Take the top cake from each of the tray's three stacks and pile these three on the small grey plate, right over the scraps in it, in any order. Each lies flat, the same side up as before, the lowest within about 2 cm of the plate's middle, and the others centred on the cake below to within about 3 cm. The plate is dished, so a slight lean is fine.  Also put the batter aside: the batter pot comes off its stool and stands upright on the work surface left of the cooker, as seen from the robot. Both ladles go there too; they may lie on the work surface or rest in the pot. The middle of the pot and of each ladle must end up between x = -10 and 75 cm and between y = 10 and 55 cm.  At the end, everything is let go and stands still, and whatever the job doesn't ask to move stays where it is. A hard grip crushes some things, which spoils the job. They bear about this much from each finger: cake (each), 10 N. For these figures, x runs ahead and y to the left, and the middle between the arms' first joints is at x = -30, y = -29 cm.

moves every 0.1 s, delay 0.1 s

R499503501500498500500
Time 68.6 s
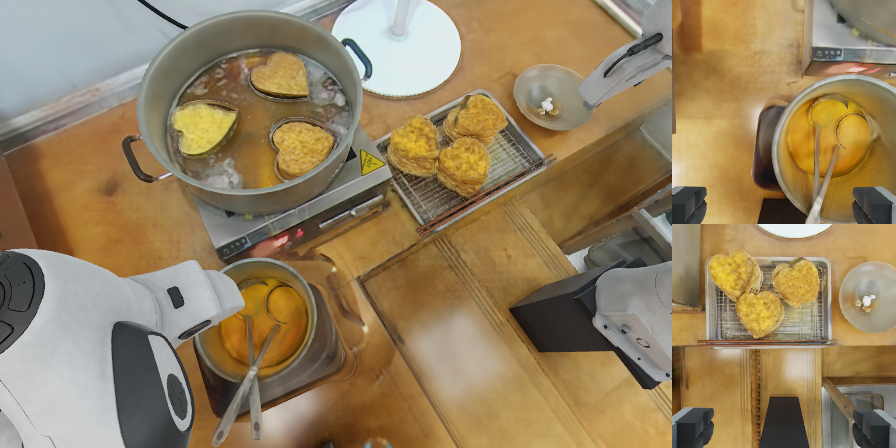C571 R610625347501600499587500549079e668539248 L451626253499600498587502550079e508539154

R498505502500495500500
R496511504500489500500
R495518507500483500500
R493526509499477500500
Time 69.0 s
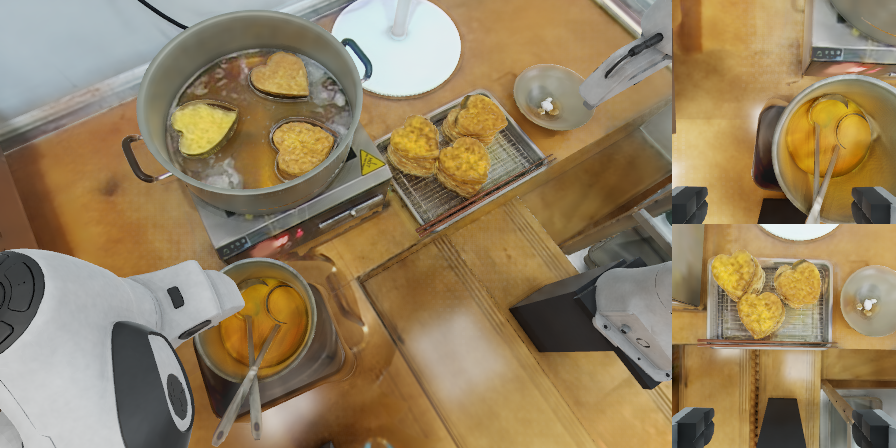C571 R609626348500600500584500555078e667538249 L451626253499600498587502550078e508539154

R492532510499474499500
R491535511499472499500
R491536511499471499500
R491535512499470499500
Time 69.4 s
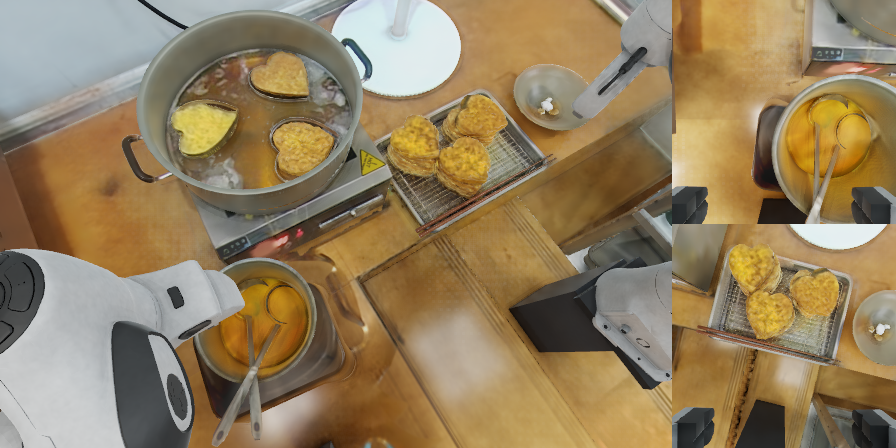C571 R607633350499600500567500574078e665536256 L451626253499600498587502550078e508539154

R491535512499470498500
R491535512499470498500
R491534512499470498500
R491534513499470499500
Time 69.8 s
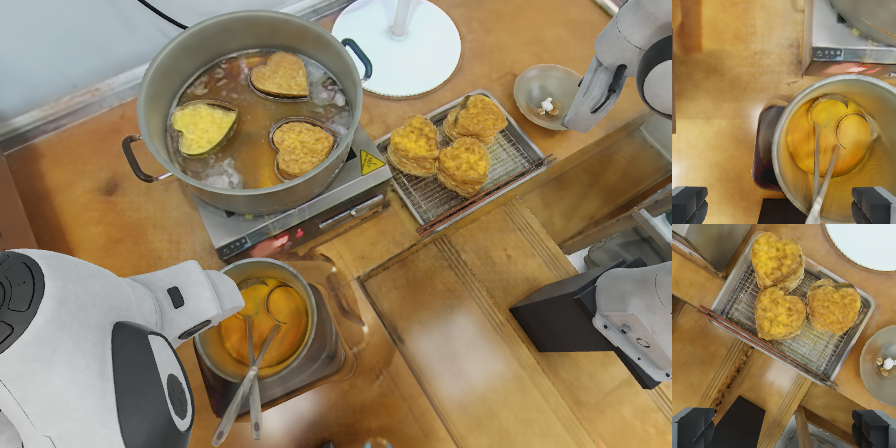C571 R604642353500600500544500590078e662534265 L451626253499600498587502550078e508539154

R491534514499471499500
R491533514499471499500
R490533515500470498500
R490533515500470498500
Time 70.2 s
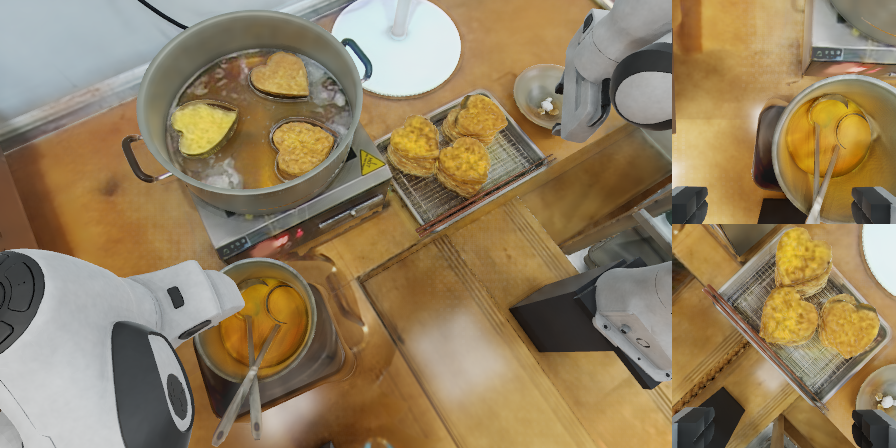C571 R602650356499600500517500599078e656533274 L451626253499600498587502550078e508539154

R490534516500470498500
R490534516499470498500
R490534516499471498500
R489534516499471499500
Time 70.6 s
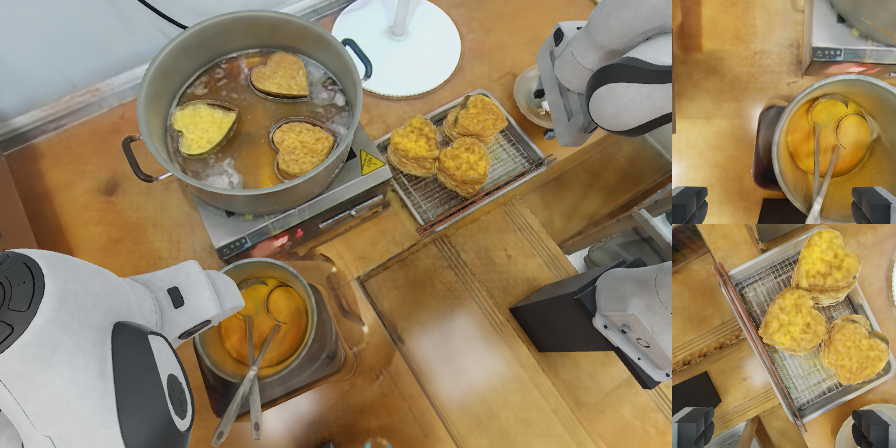C571 R600658359500600500488500599078e650533283 L451626253499600498587502550078e508539154

R489535515499471499500
R488535515499471499500
R488535515499471499500
R488535515499472500500
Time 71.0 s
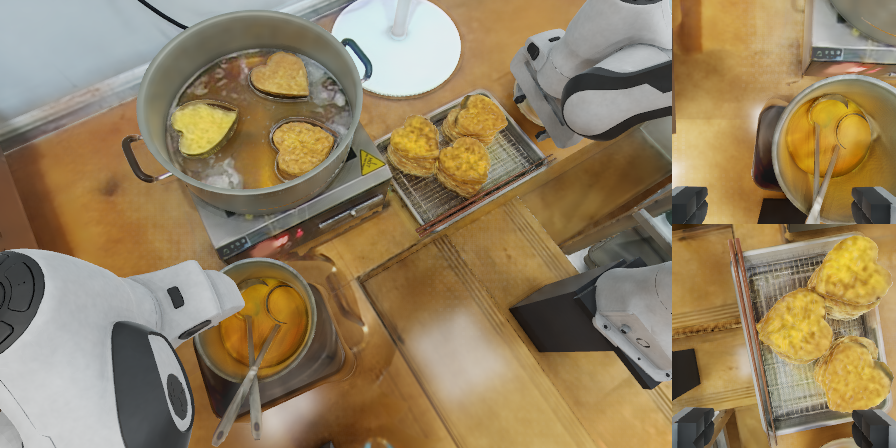C571 R597666362500600501460499592078e642535291 L451626253499600498587502550078e508539154

R488536515499472500500
R488536514499472500500
R487536513499471499500
R487536513499471499477
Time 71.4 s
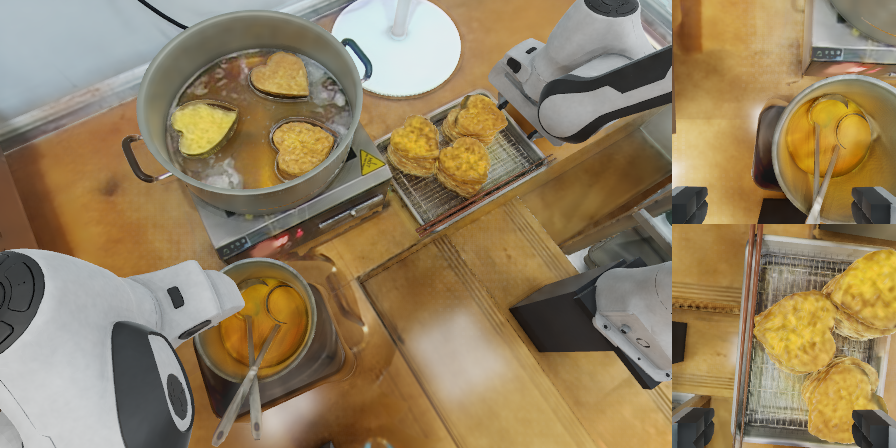C571 R595674366500600501436500577078e635538299 L451626253499600498587502550078e508539154

R488536514499472499477
R489537515499472500490
R490537515499472500510
R490537515499472500524
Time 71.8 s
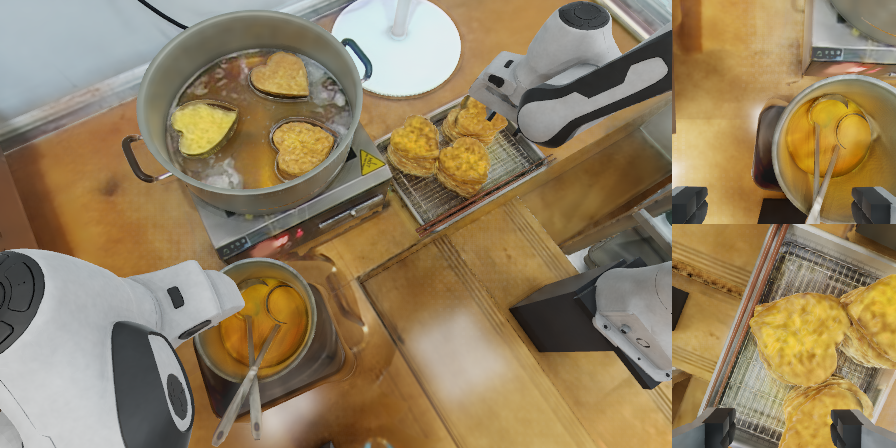C571 R592682369501600501417500556055e628543306 L451626253499600498587502550078e508539154

R489537514499472500523
R489537514499472500513
R489537514499471500500
R489535515499475500500
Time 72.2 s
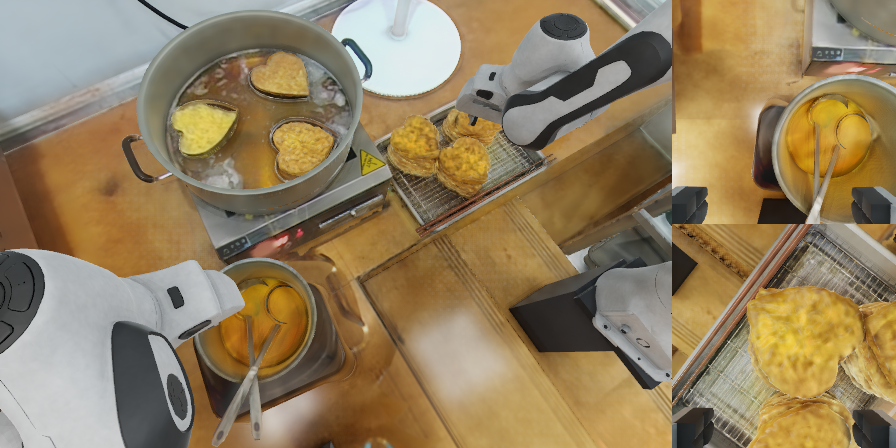C571 R589690372500600500405500532079e624548314 L451626253499600498587502550078e508539154

R489531515500480500500
R490527514500484500500
R491523511500487500500
R493518508500491500500
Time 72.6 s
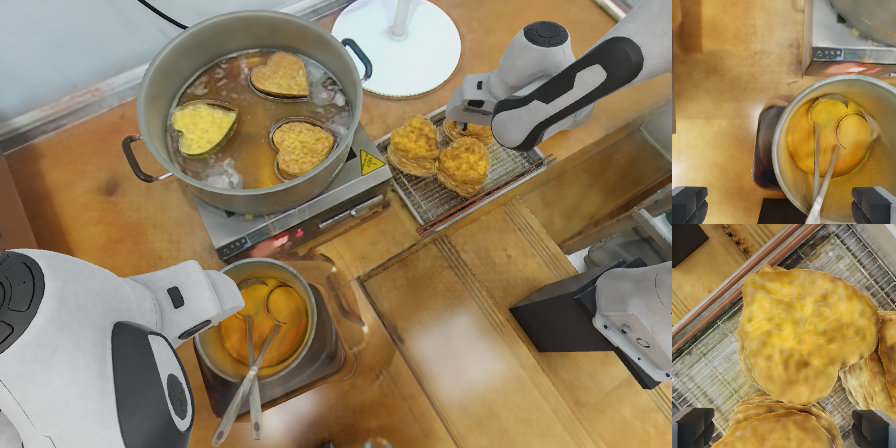C571 R587697375501600500401500516078e622553320 L451626253499600498587502550078e508539154

R494516507500494500500
R494514507500495500500
R494514508500496500500
R494514508500496500500
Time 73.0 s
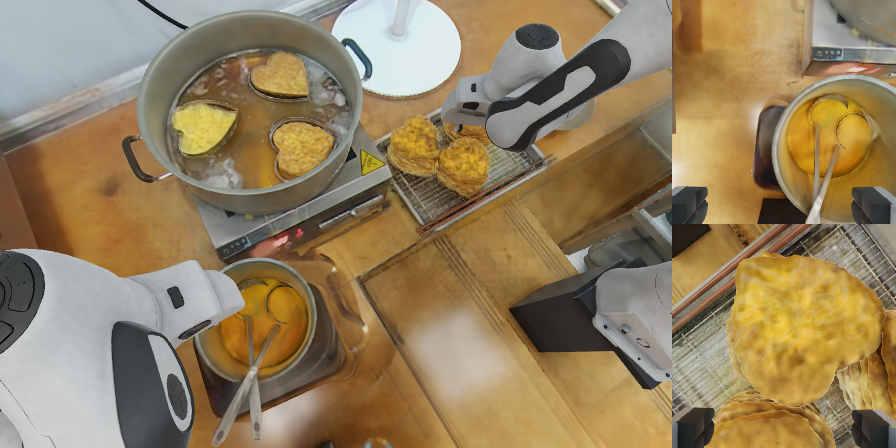C571 R585699377501600500401501512078e621555322 L451626253499600498587502550078e508539154

R495514508500497500500
R496513506
R497511504
R498509502
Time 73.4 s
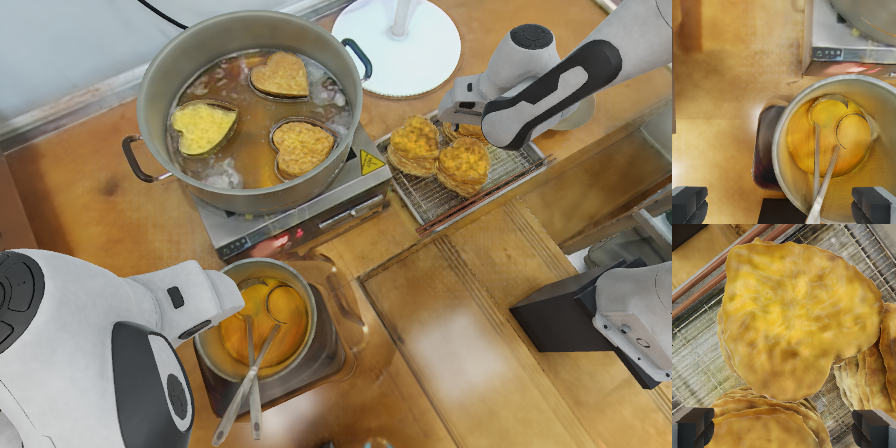C571 R584700378501600500401500512078e620557323 L451626253499600498587502550078e508539154

R499508502
R499507501
R499507501
R500505501
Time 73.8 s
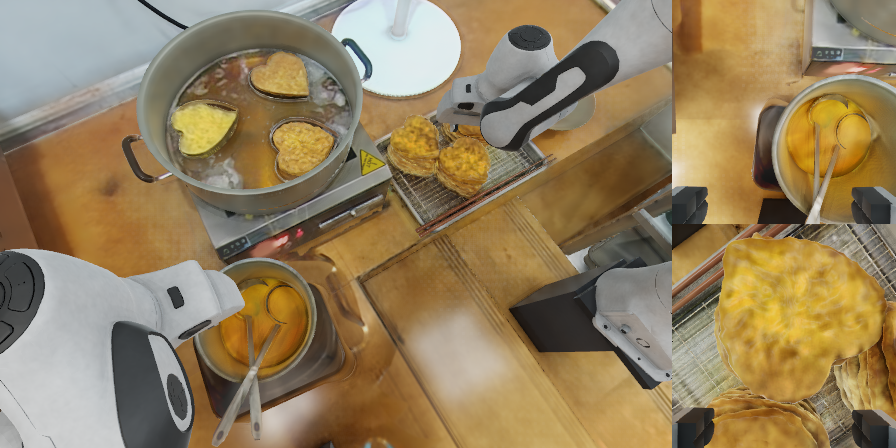C571 R584702378501600500401501510078e619558324 L451626253499600498587502550078e508539154

R500503501
hold
hold
hold
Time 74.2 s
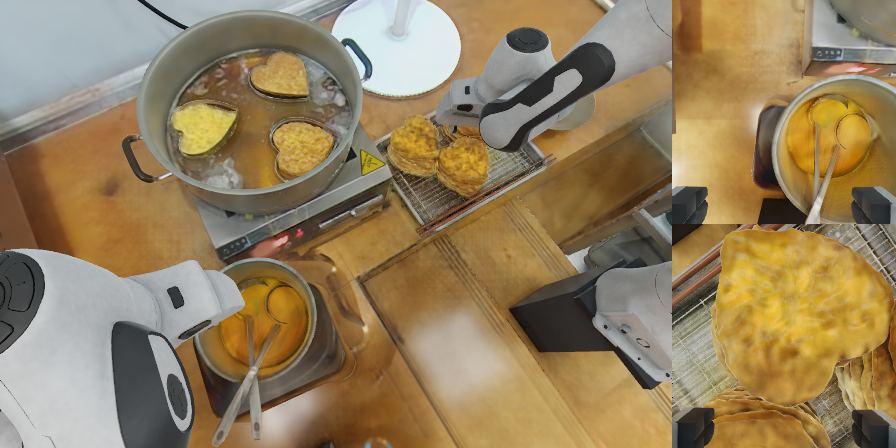C571 R584703379501600500400501510078e619559326 L451626253499600498587502550078e508539154

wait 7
R501504497
R502508495
R502514495
R502517495
R501517496
R500515496
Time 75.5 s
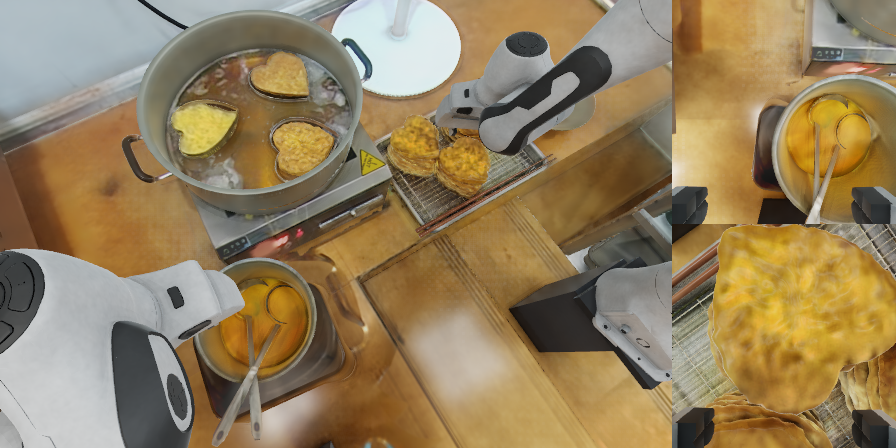C571 R585706378500600500400500509078e618560326 L451626253499600498587502550078e508539154

R499513496
R498509494
R497506493
R497504492
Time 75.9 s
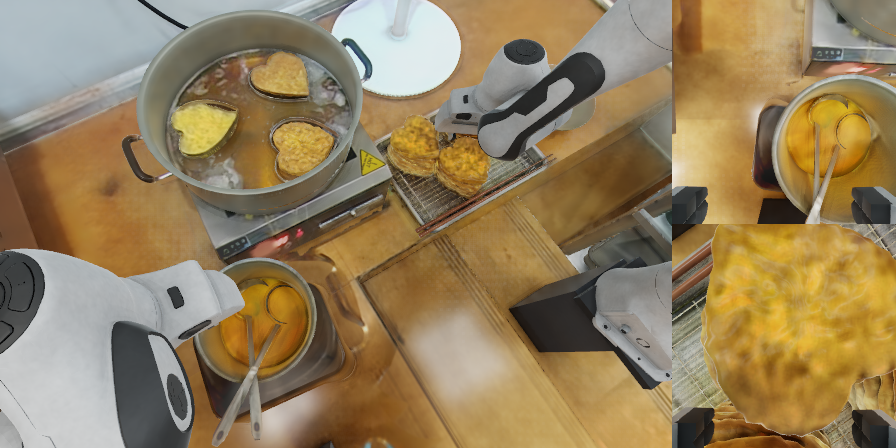C571 R585708377500600500400500509078e618562328 L451626253499600498587502550078e508539154

R498503491
R499503492
R499503493
R499502495
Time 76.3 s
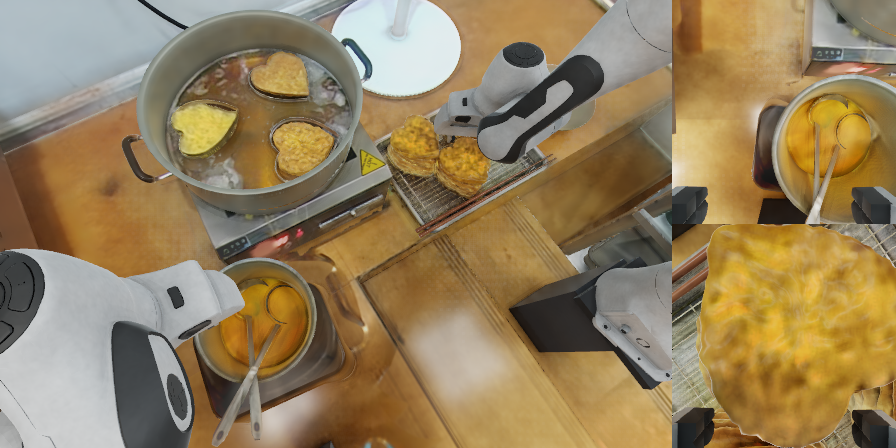C571 R584708375500600500400500508078e617562327 L451626253499600498587502550078e508539154

R499502496
R499502496
R499502496
R500502496
R500501498
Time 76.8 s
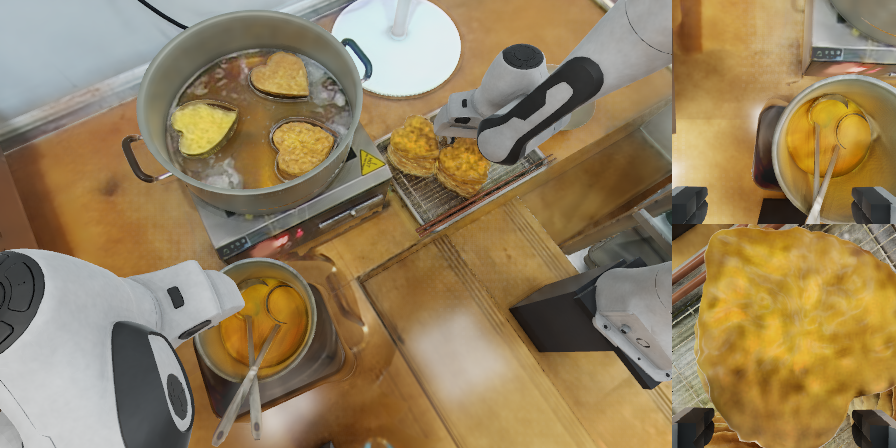C571 R584709374500600500400500509078e617562327 L451626253499600498587502550078e508539154

hold
R502501501
R502500502
hold
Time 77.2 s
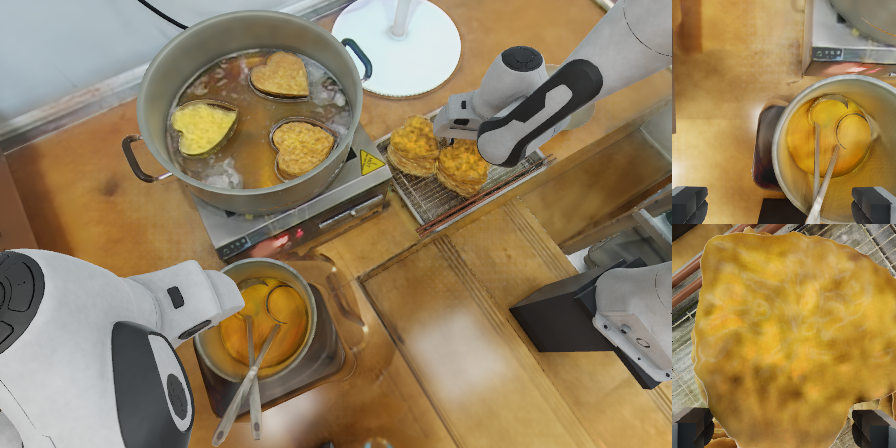C571 R584709374500600500400500510078e617562327 L451626253499600498587502550078e508539154

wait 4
R499501500
R499502500
R499502500
R499502500
hold
hold
hold
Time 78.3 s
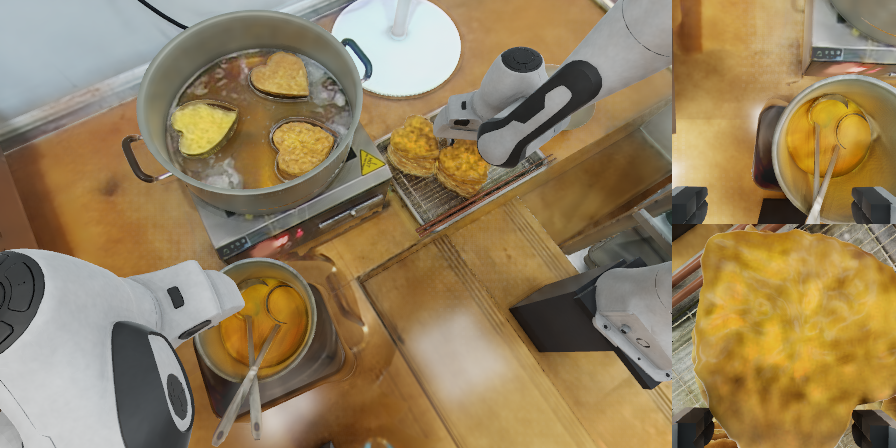C571 R584709374501600500400501510078e616562327 L451626253499600498587502550078e508539154

hold
R499500501500500500494
R499500501500500500494
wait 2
R500495501
R500490500
R500485500
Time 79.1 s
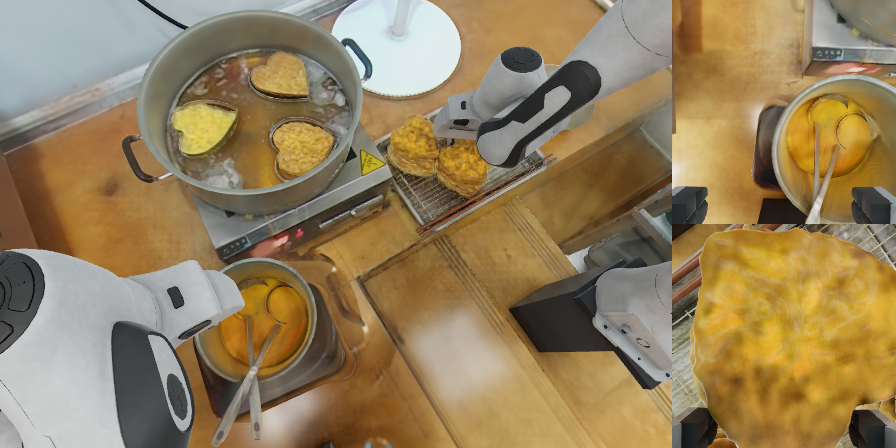C571 R584709374500600500400500510075e616562327 L451626253499600498587502550078e508539154

R501481499
R501481499
R502484497
R503487495
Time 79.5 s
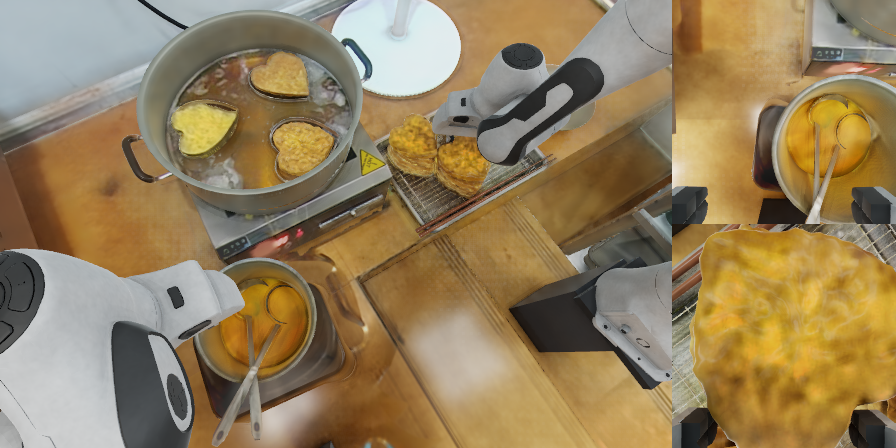C571 R583707376500600502400499510075e617561326 L451626253499600498587502550078e508539154

R504490494
R505491494
R505491493
R504491494
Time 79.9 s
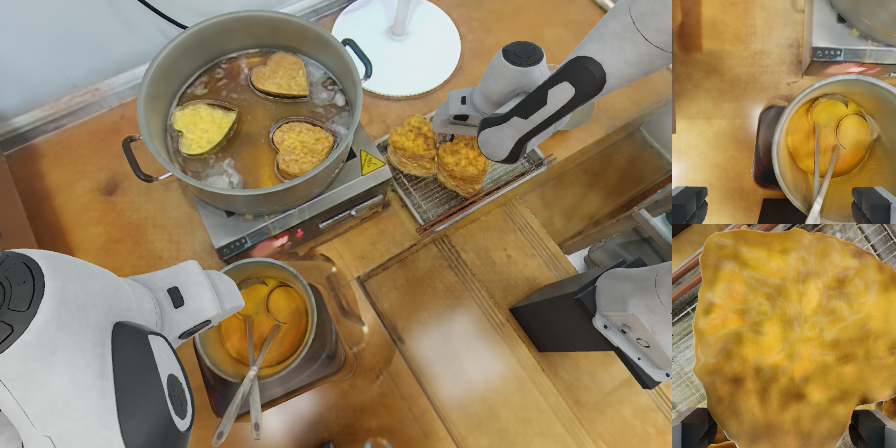C571 R583706375500600501400500510075e617560326 L451626253499600498587502550078e508539154

R503493496
R502495497
R501499499
hold
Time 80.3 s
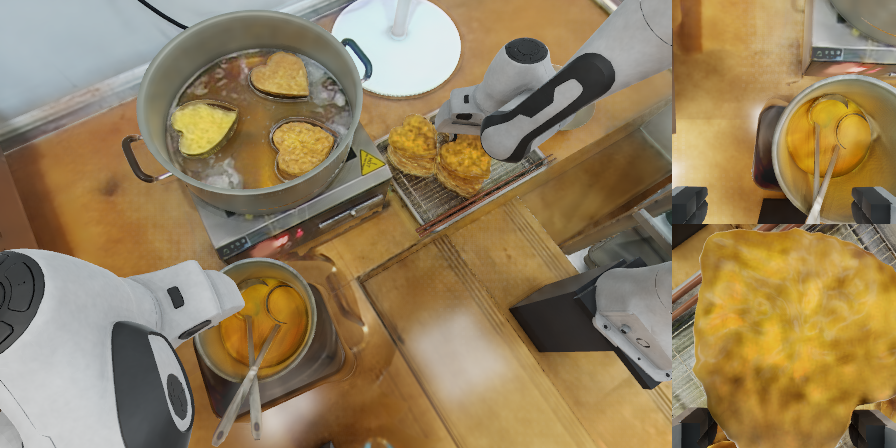C571 R584704374501600500400501510075e618559324 L451626253499600498587502550078e508539154

R500502500
R499502501
R499502501
R499502501
R499502501
R499502501
R498502501
R498502501
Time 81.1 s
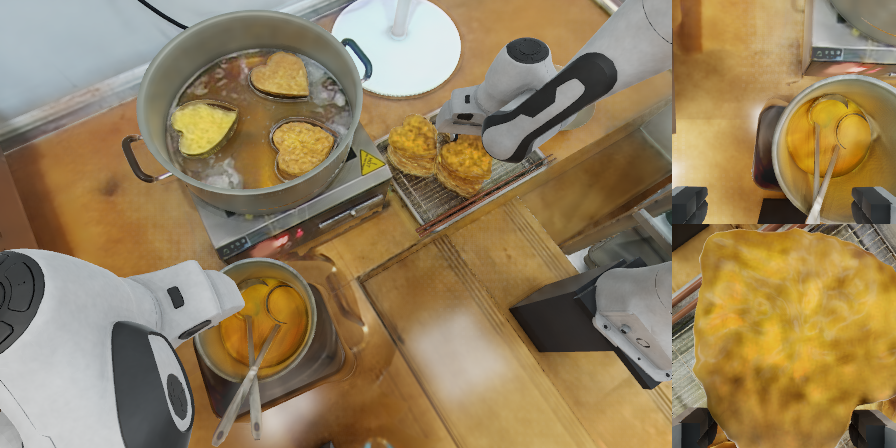C571 R584704374501600500400501510075e619558324 L451626253499600498587502550078e508539154

R499502501
R499502501
R499502502
R499502502
R503501505
R507500508
R518498515
R526496521
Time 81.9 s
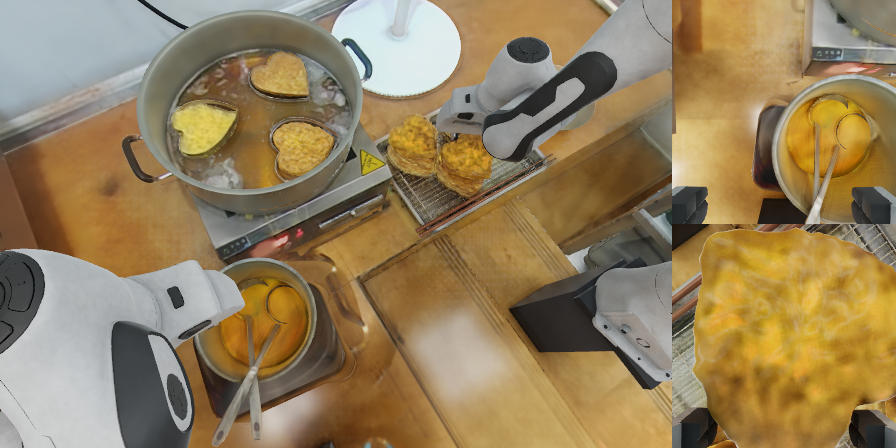C571 R585704375501600500401501511075e620559326 L451626253499600498587502550078e508539154

R534497527
R538497530
R537498528
R536499528
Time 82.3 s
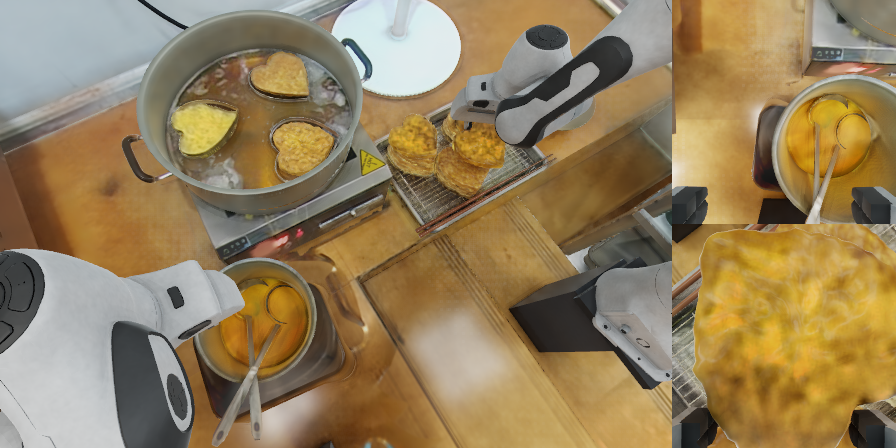C571 R596703384501600501401500513075e626559329 L451626253499600498587502550078e508539154

R535500527499497500500
R535501528498497500500
R524501520498497500500
R525502521499497500500
